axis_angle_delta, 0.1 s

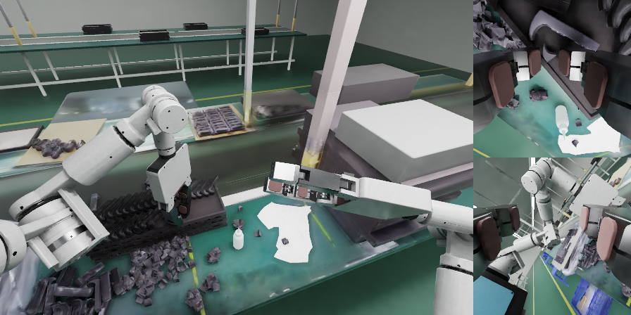R 419 -75 451, 18 98 10, 51 -1 -86, 101. L 564 199 122, -1 1 -100, 94 -34 -1, 36. Base. Camera 58 1 789, 79 0 -61, 1 -100 1

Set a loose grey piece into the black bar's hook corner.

left position: -0.2 -0.6 0.0; rotation: 0.91 -0.40 0.02 0.1; gripper: 4.2
base: 0.0 0.0 0.0
